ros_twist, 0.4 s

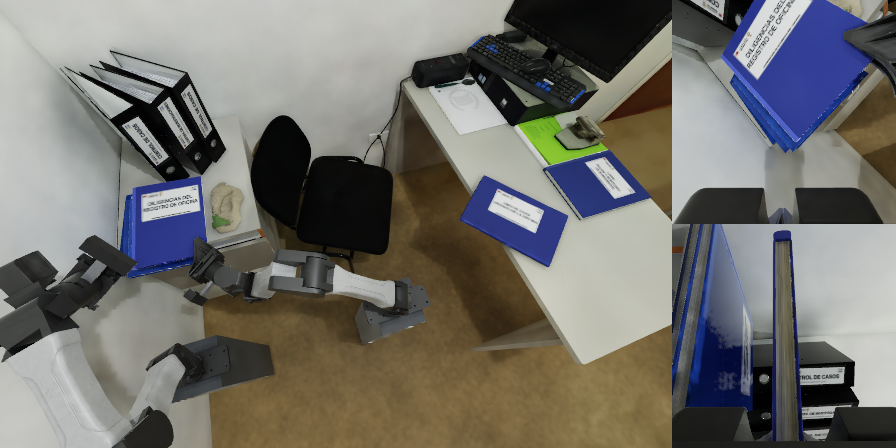R 335 217 94, 76 65 7, -4 -7 100, 16. L 215 393 253, 63 5 -77, -63 -55 -55, 0. Camera -92 -87 906, 41 -12 -91, -29 -96 0

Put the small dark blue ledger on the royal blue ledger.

right_twist: {linear: {x: -0.002, y: 0.000, z: -0.041}, angular: {x: -0.06, y: 0.02, z: 0.00}}
right_gripper: {position: 0.000}
left_twist: {linear: {x: 0.000, y: 0.000, z: 0.000}, angular: {x: 0.00, y: 0.00, z: 0.00}}
left_gripper: {position: 0.000}
